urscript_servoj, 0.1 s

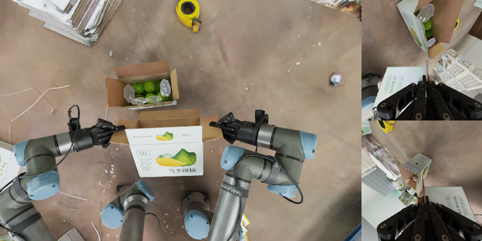R joints -104 -90 -99 -90 147 38, 472 -225 381, 12 82 -57, -79 -26 -55, 4. L joints -49 -73 -108 -118 40 -13, 432 127 381, 30 -77 -57, 83 -9 56, 3. Camera 484 -145 1108, -1 6 -100, 7 -100 -6
servoj([-1.8094, -1.5688, -1.7303, -1.5627, 2.5597, 0.6592]) # right
rq_move(245) # right
servoj([-0.8477, -1.2743, -1.8870, -2.0510, 0.6914, -0.2329]) # left
rq_move(246) # left

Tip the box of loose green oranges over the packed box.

servoj([-1.6768, -1.5488, -1.7937, -1.3992, 2.5664, 0.8678]) # right
rq_move(255) # right
servoj([-0.7131, -1.3295, -1.8353, -2.1615, 0.7529, -0.1540]) # left
rq_move(255) # left
